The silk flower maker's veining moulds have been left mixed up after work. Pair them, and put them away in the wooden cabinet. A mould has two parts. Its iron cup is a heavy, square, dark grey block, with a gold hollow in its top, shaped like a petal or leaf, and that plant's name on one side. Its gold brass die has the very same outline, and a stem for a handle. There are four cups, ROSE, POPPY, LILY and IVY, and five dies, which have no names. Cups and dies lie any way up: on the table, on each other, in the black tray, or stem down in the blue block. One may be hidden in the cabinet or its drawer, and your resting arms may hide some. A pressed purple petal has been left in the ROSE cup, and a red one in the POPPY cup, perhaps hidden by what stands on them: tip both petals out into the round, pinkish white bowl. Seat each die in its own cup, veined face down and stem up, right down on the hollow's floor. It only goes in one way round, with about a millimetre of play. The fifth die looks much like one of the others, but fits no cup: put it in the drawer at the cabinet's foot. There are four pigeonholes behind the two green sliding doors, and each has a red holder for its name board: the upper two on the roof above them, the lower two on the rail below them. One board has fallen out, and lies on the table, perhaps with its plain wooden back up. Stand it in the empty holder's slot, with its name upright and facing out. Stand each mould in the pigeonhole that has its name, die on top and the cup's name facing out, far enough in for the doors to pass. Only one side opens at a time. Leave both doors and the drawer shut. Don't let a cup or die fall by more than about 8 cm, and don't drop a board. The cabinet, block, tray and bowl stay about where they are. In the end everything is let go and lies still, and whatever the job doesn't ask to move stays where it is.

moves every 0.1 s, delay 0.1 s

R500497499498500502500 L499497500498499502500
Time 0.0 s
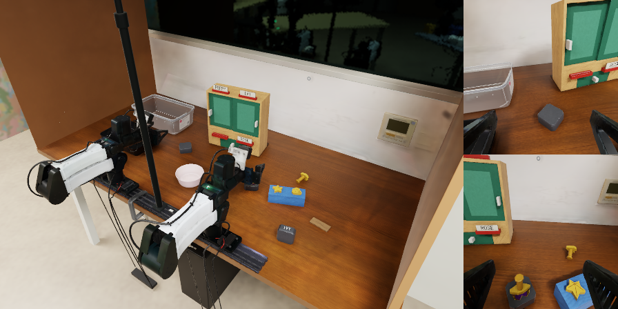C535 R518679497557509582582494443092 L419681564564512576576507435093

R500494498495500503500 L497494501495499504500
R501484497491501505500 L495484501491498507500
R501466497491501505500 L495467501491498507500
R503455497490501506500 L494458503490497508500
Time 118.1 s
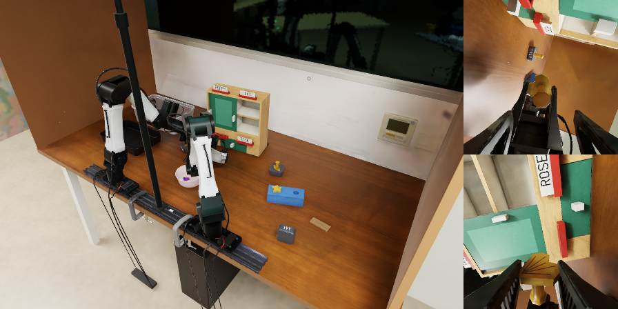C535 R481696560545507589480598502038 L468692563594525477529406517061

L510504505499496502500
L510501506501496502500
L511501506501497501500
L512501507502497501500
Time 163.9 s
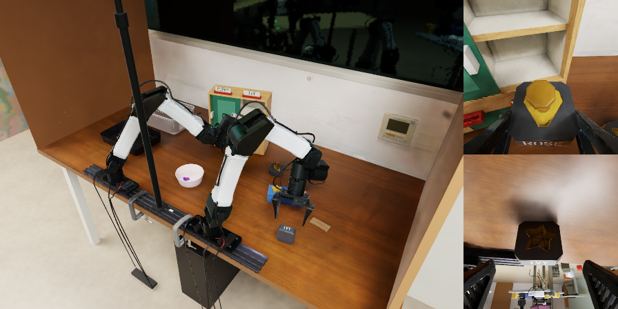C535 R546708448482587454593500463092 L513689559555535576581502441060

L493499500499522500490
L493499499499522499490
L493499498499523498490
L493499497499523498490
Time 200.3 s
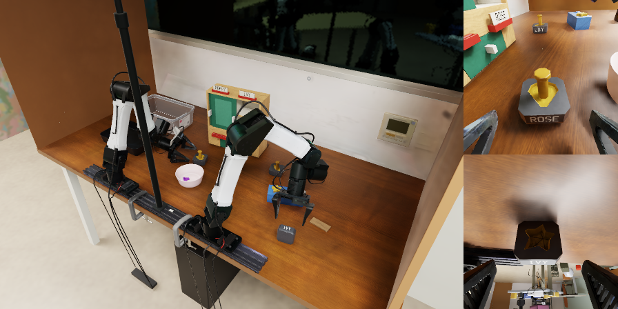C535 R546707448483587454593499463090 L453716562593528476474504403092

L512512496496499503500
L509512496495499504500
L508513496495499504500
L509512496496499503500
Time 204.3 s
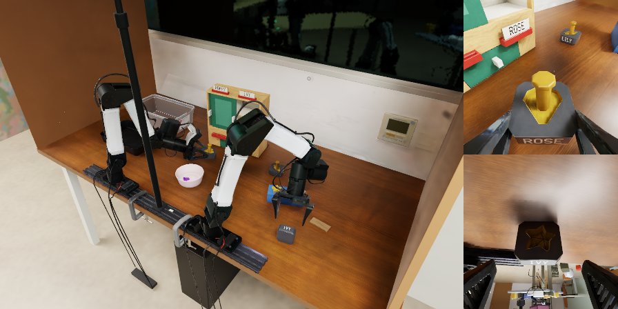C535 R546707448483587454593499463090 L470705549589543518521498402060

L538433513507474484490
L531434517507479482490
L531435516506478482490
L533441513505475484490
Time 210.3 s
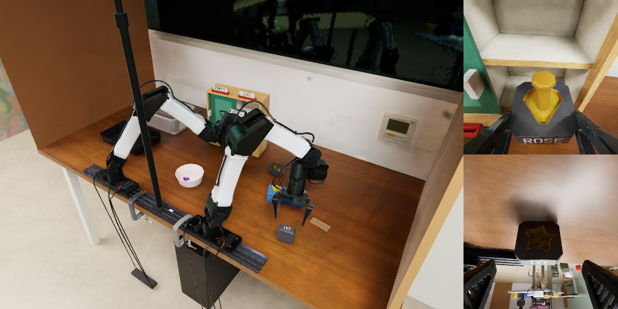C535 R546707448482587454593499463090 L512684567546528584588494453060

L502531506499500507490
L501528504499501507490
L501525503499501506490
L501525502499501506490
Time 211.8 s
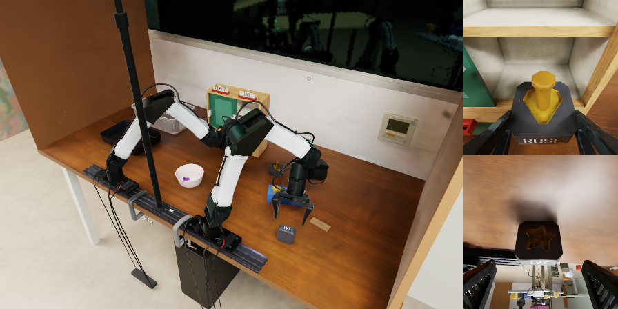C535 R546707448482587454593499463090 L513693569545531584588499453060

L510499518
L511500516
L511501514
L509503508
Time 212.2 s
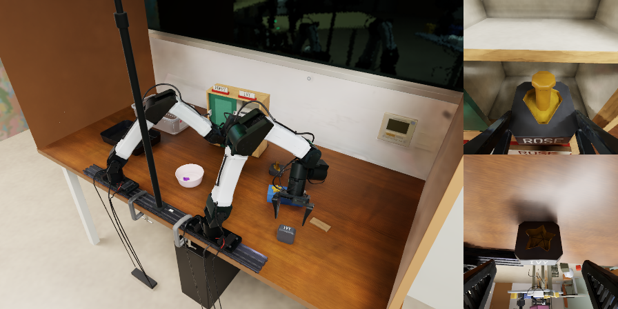C535 R546707448482587454593499463090 L516692575543530585589498455060

L508502507
L508502506
L509501507
L508501507
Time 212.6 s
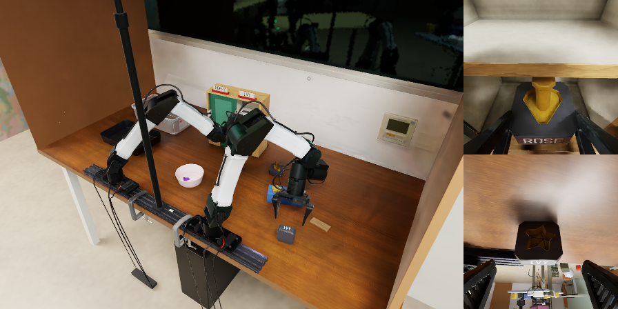C535 R546707448482587454593499463090 L518692579544530585589499455060

L506501504
L506501504
L507500504
L508500506
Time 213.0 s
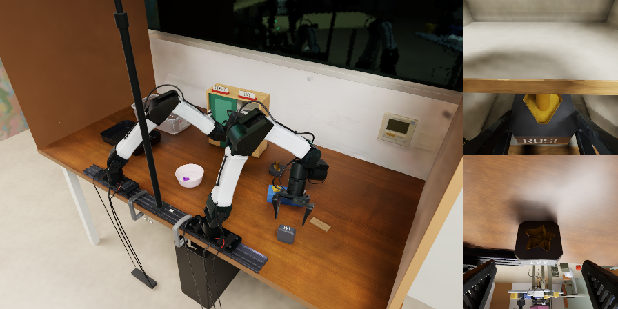C535 R546707448482587454593499463090 L518692581544530585589499455060

L506500504
L504500501
L504500499
L504500498
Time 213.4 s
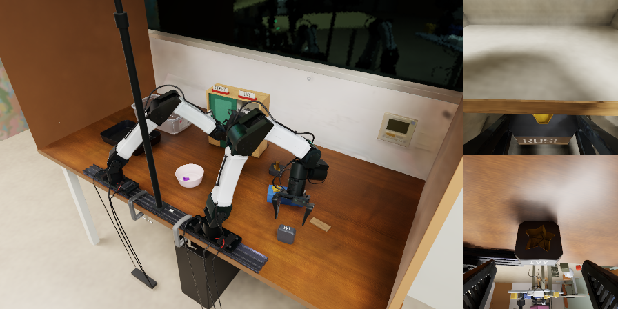C535 R546707448482587454593499463090 L519692582543530585589499455060

L504500498
L504500498
L504500498
L503500499
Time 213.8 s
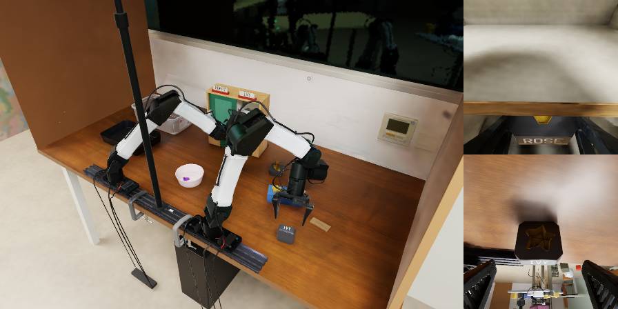C535 R546707448482587454593499463090 L520692582544530584589499454060

hold
hold
hold
hold
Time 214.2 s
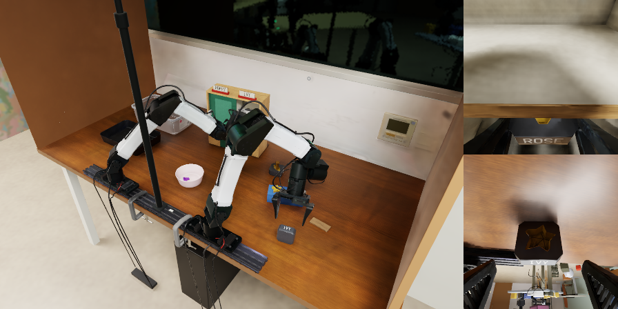C535 R546707448482587454593499463090 L520692582545531584589499453060

R498508494500501500500 L500500499500500500514
R495515488500503501500 L501500499500500500510
R491521484 L501500499500500500508
R488523481499502503500 L498513497499502503500
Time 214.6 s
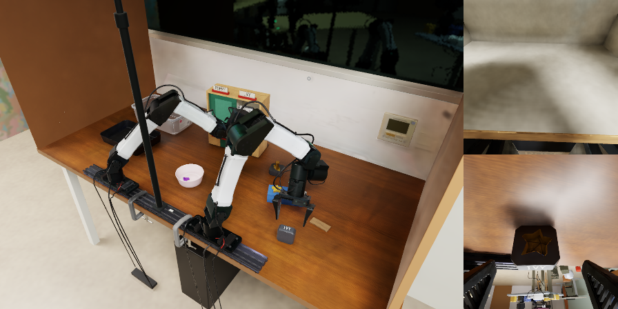C535 R547710448484588455593497462090 L521688584543527586590496456070

R488523482499501504500 L495519488498504505500
R488522483499500504500 L493520481498504505500
R490516487498499504500 L489519475498503506500
R491510490498499504500 L488514471498503505500
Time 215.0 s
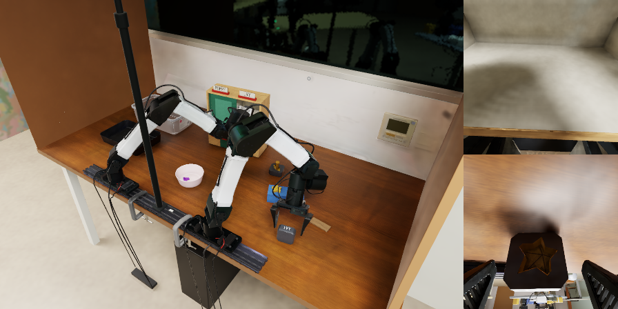C535 R545716444483588456592498461090 L520689582544527586589496455070

R493506492498499503500 L485510470498502504500
R494505492 L482508473498500503500
R494504492 L482510477
R494504492 L483512481
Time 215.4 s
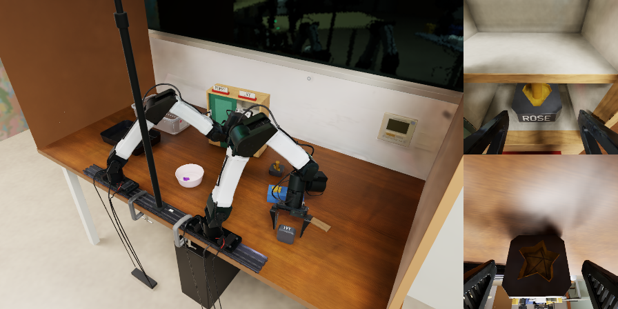C535 R545717444482588456592499461090 L518688574546528584588497453070

R495503493 L484514484499499503500
R497502496 L485514486499499503500
R499501498 L485513487499499503500
L486512487498500503500
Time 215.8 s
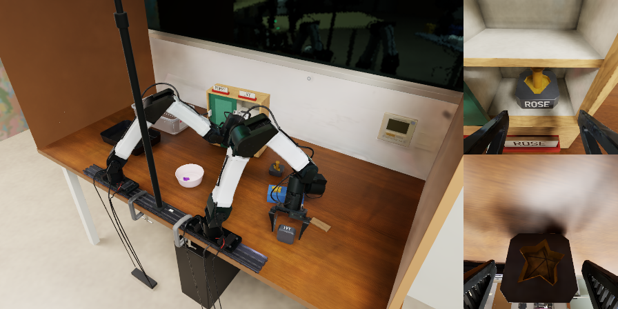C535 R543718442481587454592500462090 L516688570546528584588497453070

L486512487498500503500
L487512487499500503500
L488514489499499503500
L489515492499499504500
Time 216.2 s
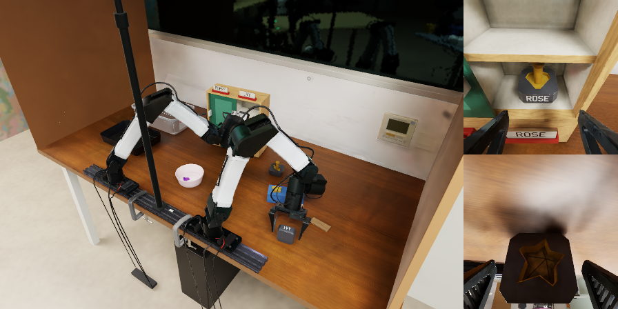C535 R543718442481587454592500462090 L515687568546528584588497453070

L490514494499499504500
L490514495498500504500
L490515495498500504500
L491514495498500504500
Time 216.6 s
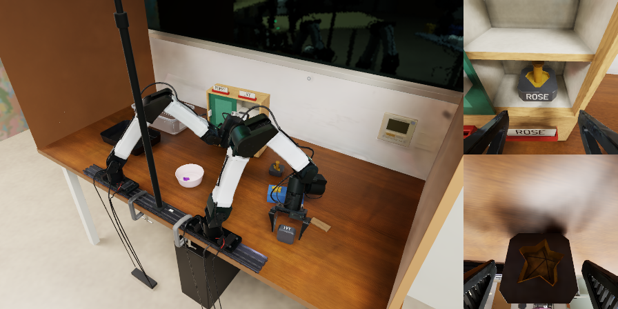C535 R543718442481587454592500462090 L514688567546528584588497453070

L493512496499500503500
L496508497
L497504498
hold
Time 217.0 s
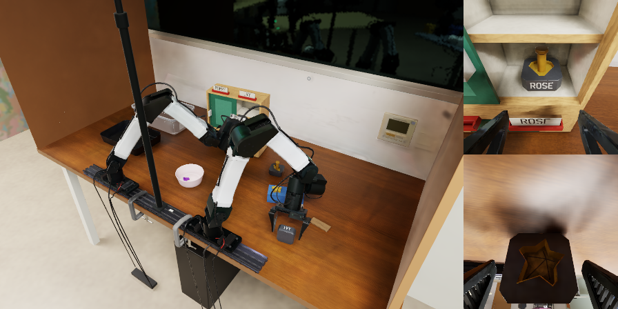C535 R543718442481587454592500462090 L512691566545530584588499453070

hold
hold
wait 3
R500500500500500500460 L490500503497500502500
R500500500500500500460 L480500505494501504500
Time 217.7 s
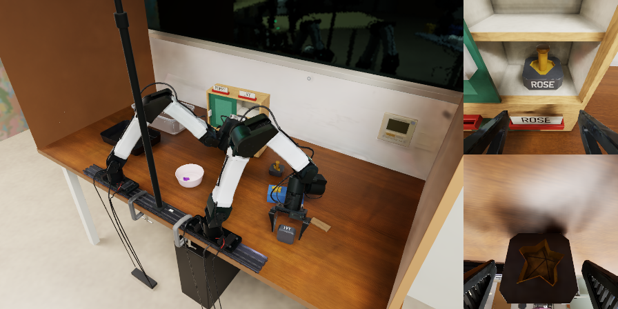C535 R543718442481587454592500462069 L511691566544531584589500453070

R500500500500500500460 L469498507491502505500
R500500500500500500460 L465498508488503504500
R500500500500500500460 L461500511486503505500
R500500500500500500460 L461502510485503505500
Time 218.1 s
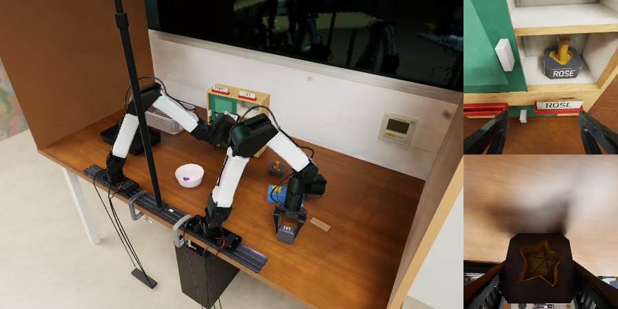C535 R543718442481587454592500462060 L498689567542542580588503452070

L466504507486503504500
L467505505485504504500
L464507505485504506500
L461507505484504507500
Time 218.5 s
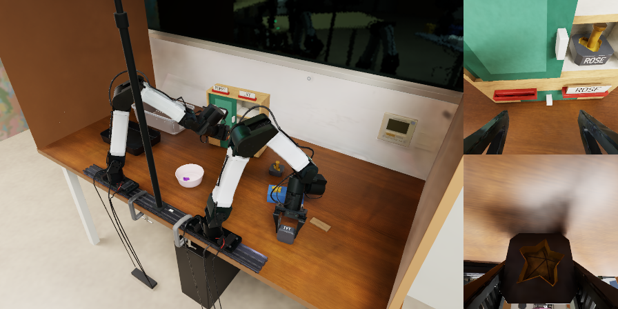C535 R543718442481587454592500462060 L486688569540554574587503450070

L476505503488503504500
R502493500 L477505502488504503500
R503486500 L470509502486504506500
R506479500 L460509505485504508500
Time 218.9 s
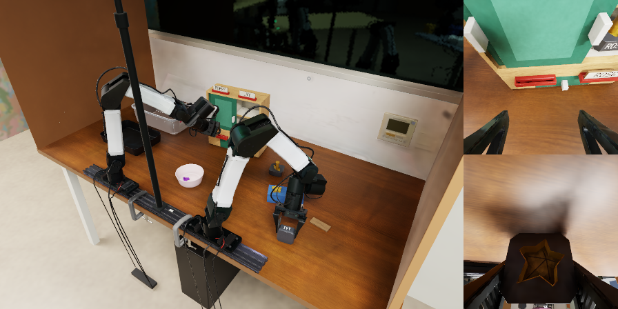C535 R543718442480587454592501462060 L475688570538565566586502449070

R508479500 L475505504489504504500
R515475501502499494490 L476505501489505505500
R515470501504498493490 L470508500487506508500
R514464501505497492490 L461507503485505509500
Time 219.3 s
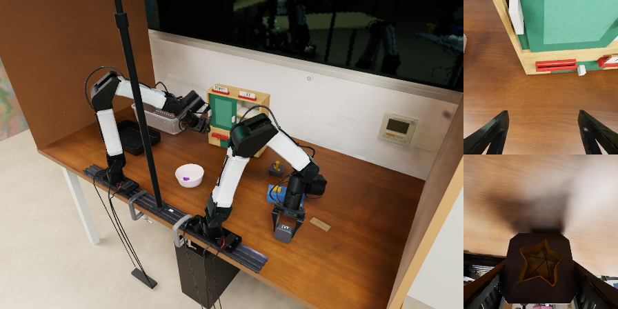C535 R541716442476586455592506461060 L464687571534574558585501448070

R515466502504497491490 L476504502489505505500
R514466506507496489490 L477504501490506503500
R510467509511495490490 L471506500490506505500
R506466510514494490490 L460506502489505506500
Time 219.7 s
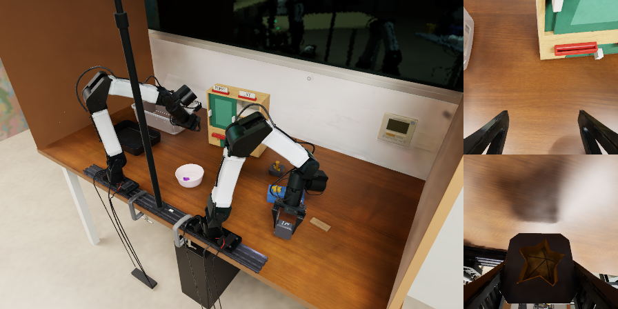C535 R541711442478589460592506462060 L453687573530582549585501447070

R505471508511495492490 L474504501492505504500
R499475512512494493490 L475505501494505502500
R492478516513493494490 L470506500495505502500
R488476520516492494490 L460506501496504502500
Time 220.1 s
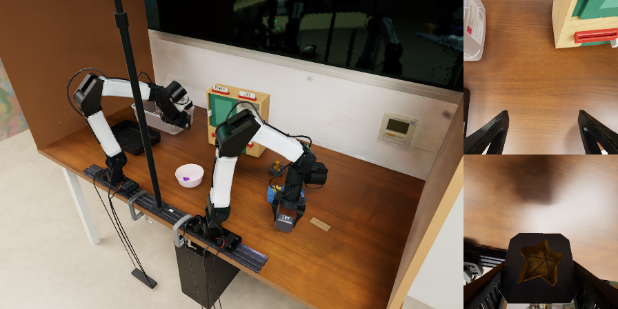C535 R541707445483594470594506466060 L441686574528585545584501446070

R492479515512493494490 L474504501497504501500
R487481522514492495490 L474505500497505501500
R480482529517491495490 L469507500496505502500
R482482527516492495490 L472507500496505502500
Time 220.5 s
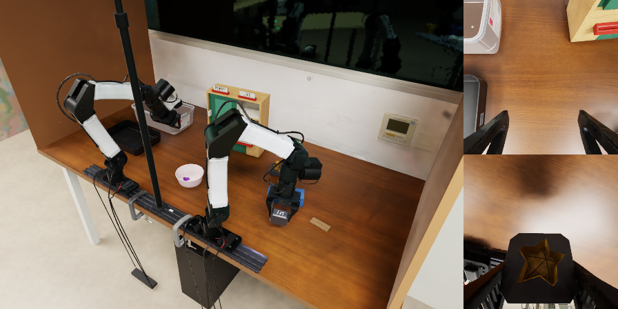C535 R536704449487597481596508472060 L430686576528585545585501447070

R480482532518491495490 L481505499497505501500
R477485536519490496490 L485506498496506501500
R477486534518490496490 L486507498495504501500
R476486538520490496490 L493506498496504501500
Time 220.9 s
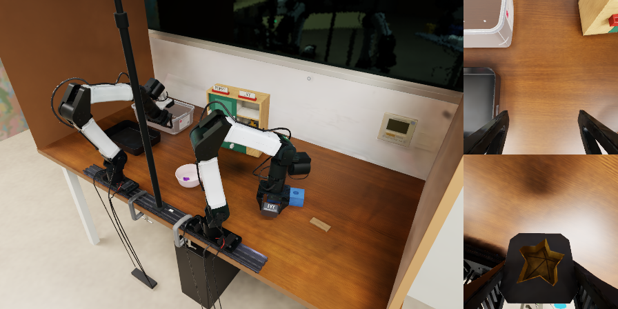C535 R529702457489599494598509480060 L422685577527585545584501446070

R474487540520490497490 L499507498496504501500
R475488539520491497490 L500507497496503501500
R474489541521491498490 L500507497496503500500
R472490542522491498490 L499507498496502500500
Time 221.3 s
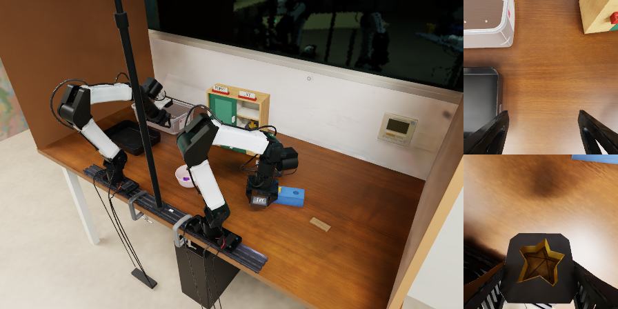C535 R520701465489599507599512492060 L421685577528585545583502445070

R472490542522492499490 L499507498496502500500
R470490543522493500490 L500506498496502501500
R469490545523492501490 L501506499497501501500
R470489543522493502490 L501504500
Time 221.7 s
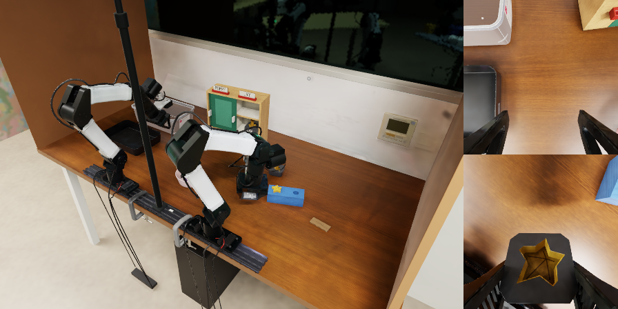C535 R511703476489597522599510506060 L421686576528587541582500443069

R468489543523493504490
R467490544523492504490
R468489540522492505490
R466489540522491507490
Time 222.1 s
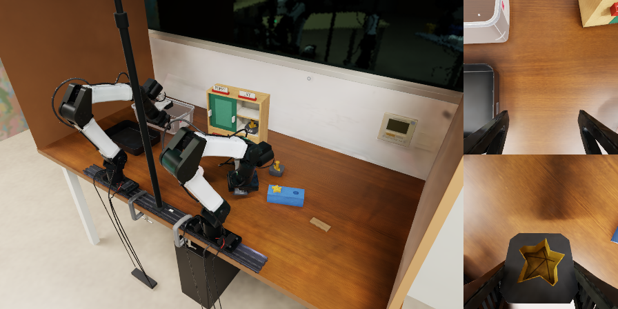C535 R503705485486593534598509517060 L421687576528587541582500443069

R465490541523490507490
R468488537521491507490
R465488535522490509490
R464489538524488510490
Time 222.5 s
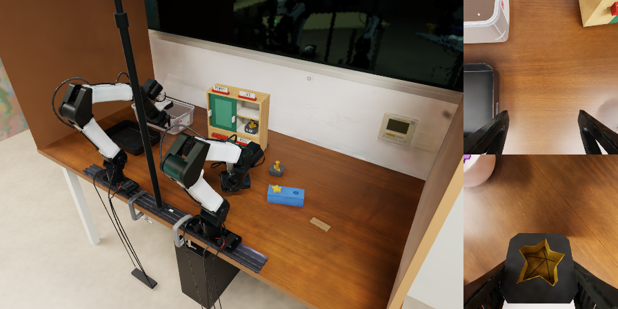C535 R496709494481587545596507528060 L421687576528587541582500443069

R470486530520490509490
R469487527518488511490
R469491528520486511490
R469492528521484511490
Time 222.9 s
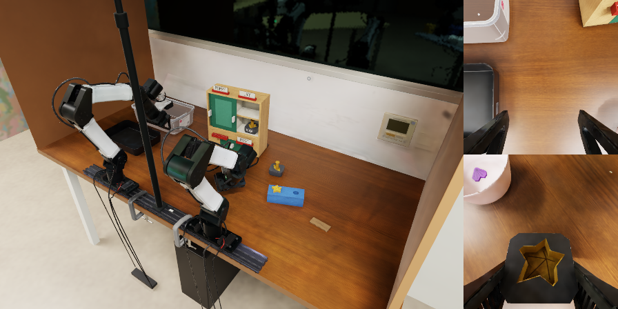C535 R490711502474579556593504537060 L421687576528587541582500443069

R468492523519483512490
R472490519518484512490
R476487517518484511490
R478486515517484510490
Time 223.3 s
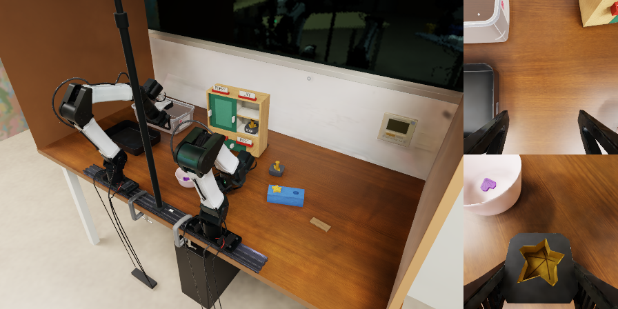C535 R485716507465570562589504546060 L421687576528587541582500443069

R480486514518484509490
R482486513518485508490
R483486511517485508490
R486487509516486508490
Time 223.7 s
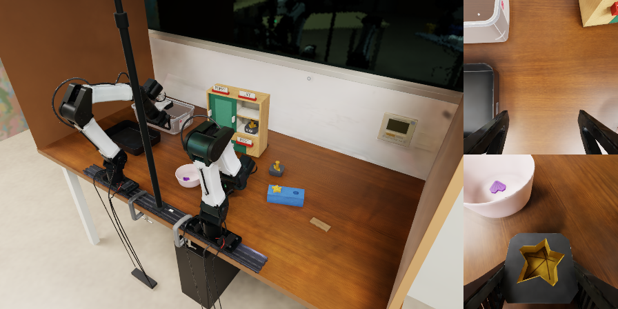C535 R482719509456564563584503555060 L421687576528587541582500443069

R487488509517487508490
R489489509516489507490
R488491506512491507490
R489492503508493506490
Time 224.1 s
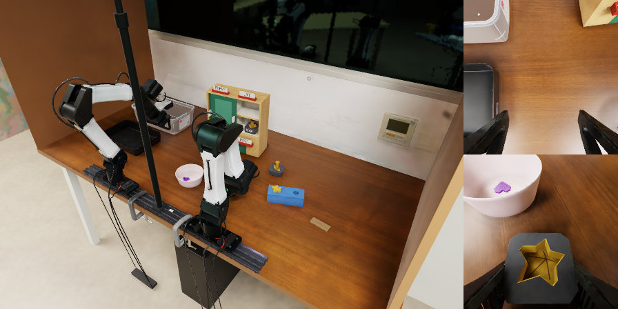C535 R482721510450557565579499561060 L421687576528587541582500443069

R490494502506495506490
R491495501505496505490
R492497501504496505490
R493500500503497504490
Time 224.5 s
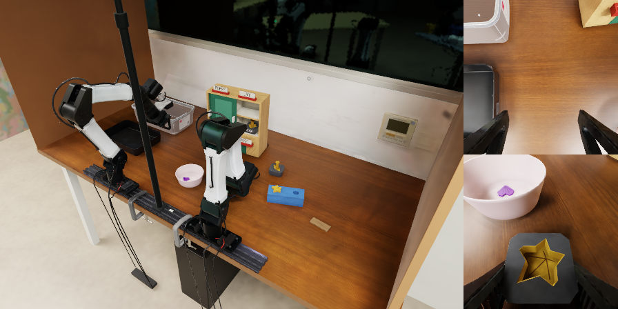C535 R481722511447553566578498563060 L421687576528587541582500443069

R494502500502497503490
R495501499501498502490
R496501499
R496501499
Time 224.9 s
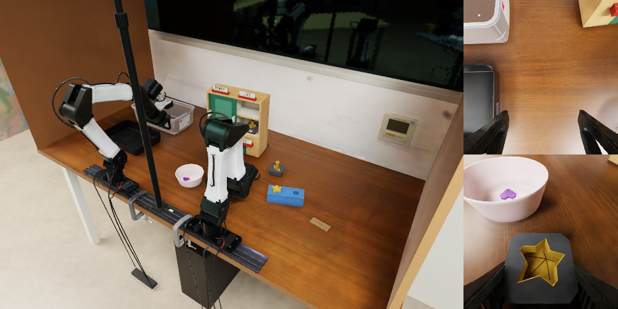C535 R480722512445550567577499564060 L421687576528587541582500443069

R497500499
R497501498
R497501499
R497501499
R498500499
R498500499
R498500499
R498500499
R498500499
R498500499
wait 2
R499500499500499501522
